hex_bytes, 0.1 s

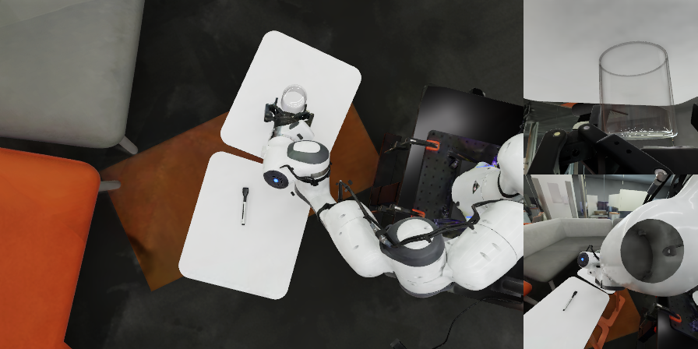R 94 1386 361, 17 63 76, -98 -1 22, 88. Camera 1453, 0 100 10, 100 0 0

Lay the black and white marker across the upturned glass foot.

83180F7467FD8447ED001
